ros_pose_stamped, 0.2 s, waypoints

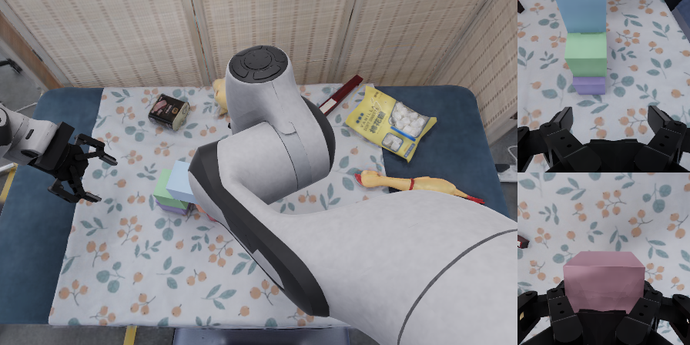R 469 -18 250, 0 0 -100, -95 32 0, 65. L 491 343 179, -12 -56 -82, -98 22 0, 85. Camera 195 -26 871, 41 2 -91, 0 -100 -2
right_pose: {position: {x: 0.4690, y: -0.0178, z: 0.2497}, orientation: {x: -0.585, y: 0.811, z: 0.000, w: 0.002}}
right_gripper: {position: 0.0645}
left_pose: {position: {x: 0.4909, y: 0.3430, z: 0.1790}, orientation: {x: 0.597, y: -0.744, z: 0.187, w: 0.234}}
left_gripper: {position: 0.0849}

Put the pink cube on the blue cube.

right_pose: {position: {x: 0.4787, y: 0.0922, z: 0.2797}, orientation: {x: -0.602, y: 0.799, z: 0.002, w: -0.001}}
right_gripper: {position: 0.0244}
left_pose: {position: {x: 0.4909, y: 0.3433, z: 0.1786}, orientation: {x: 0.595, y: -0.745, z: 0.187, w: 0.236}}
left_gripper: {position: 0.0848}
